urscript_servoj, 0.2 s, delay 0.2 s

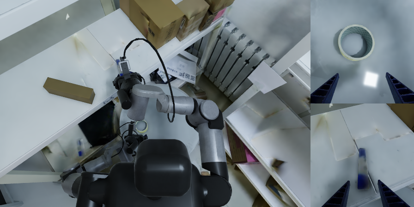R joints -99 -21 49 -92 -41 87 -23, 501 143 581, 76 34 -56, 34 -93 -10, 50. L joints -12 39 -55 -105 0 49 21, 305 107 93, 52 -23 -82, -8 -97 22, 84. Camera 48 -12 1430, 34 1 -94, 0 -100 -1
servoj([-1.7312, -0.3668, 0.8565, -1.6103, -0.7184, 1.5137, -0.3928]) # right
rq_move(132) # right
servoj([-0.2137, 0.6738, -0.9542, -1.8393, -0.0076, 0.8597, 0.3593]) # left
rq_move(47) # left

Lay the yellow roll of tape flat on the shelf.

servoj([-0.0777, 0.5843, -0.8373, -1.8066, -0.2625, 0.7690, 0.6168]) # left
rq_move(44) # left
